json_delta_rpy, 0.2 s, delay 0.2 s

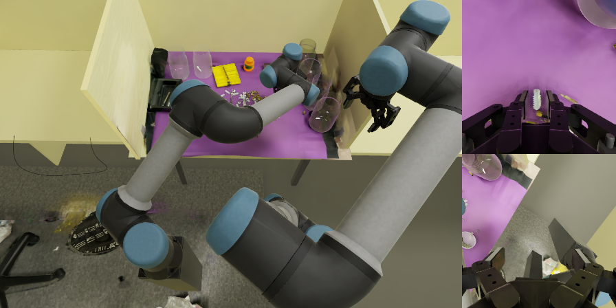R 301 -334 425, -3 1 -100, -85 -52 2, 85. L 699 -217 22, 0 1 -100, -85 -53 0, 24. Camera -152 11 1017, 49 0 -87, 1 -100 1

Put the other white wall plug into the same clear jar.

{"left": {"grip": 0.00}}
